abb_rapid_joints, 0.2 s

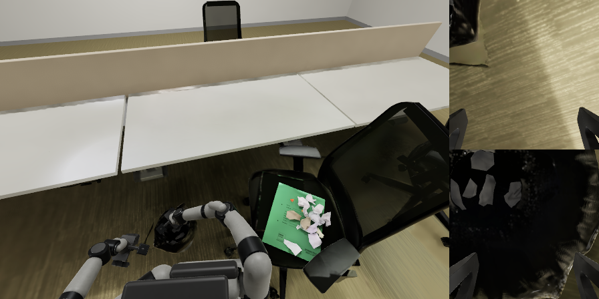R joints -66 -21 -101 -61 10 28 -33, 387 238 303, 19 26 -95, 68 67 32, 78. L joints -88 118 -102 -126 -14 -10 -63, 174 379 460, 0 -1 -100, -98 17 0, 89. Camera -117 -48 1466, 68 -4 -73, -6 -100 0
T_ROB_R: MoveAbsJ [-66.4,-20.5,-101.5,-60.8,10.2,27.7,-33.1], vmax, fine, tool0;
T_ROB_R: g_MoveTo 77.8;
T_ROB_L: MoveAbsJ [-88.5,118.3,-101.6,-126.0,-14.3,-9.9,-62.9], vmax, fine, tool0;
T_ROB_L: g_MoveTo 88.9;

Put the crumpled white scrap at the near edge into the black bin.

T_ROB_R: MoveAbsJ [-66.2,-20.5,-101.3,-60.8,10.2,27.6,-32.8], vmax, fine, tool0;
T_ROB_R: g_MoveTo 79.0;
